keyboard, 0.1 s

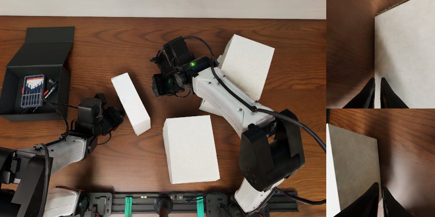R -4 673 301, -51 85 12, 82 44 36, 3. L -125 763 241, 44 71 55, 68 -67 30, 5. Camera 790, 3 94 33, 100 -3 0

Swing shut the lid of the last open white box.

R> x1 L> d6 w3 x1
